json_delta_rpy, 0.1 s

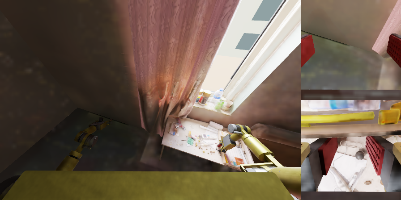R 389 -655 15, 0 0 -100, -94 33 0, 36. L 575 408 188, 76 -2 -65, 0 -100 2, 83. Base. Camera 58 0 973, 71 0 -70, 0 -100 1

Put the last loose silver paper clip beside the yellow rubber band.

{"right": {"position": {"x": 1.2, "y": -0.2, "z": 0.4}, "grip": 0.37}}
